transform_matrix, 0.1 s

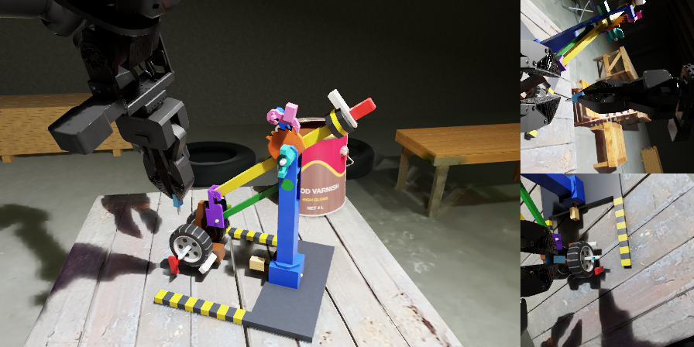R 388 -27 183, 15 26 -95, -82 57 3, 10. L 380 65 190, 32 -93 -18, -92 -26 -29, 23. Camera 424 -588 467, 16 90 -41, 99 -17 0
right matrix: -0.550 -0.822 0.148 0.388 -0.779 0.568 0.263 -0.027 -0.301 0.029 -0.953 0.183; gripper: 0.010
left matrix: -0.222 -0.921 0.321 0.380 -0.254 -0.263 -0.931 0.065 0.942 -0.288 -0.175 0.190; gripper: 0.023

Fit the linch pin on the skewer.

right matrix: -0.547 -0.825 0.146 0.388 -0.783 0.565 0.260 -0.028 -0.296 0.028 -0.955 0.181; gripper: 0.000
left matrix: -0.223 -0.920 0.321 0.380 -0.254 -0.264 -0.931 0.065 0.941 -0.289 -0.175 0.190
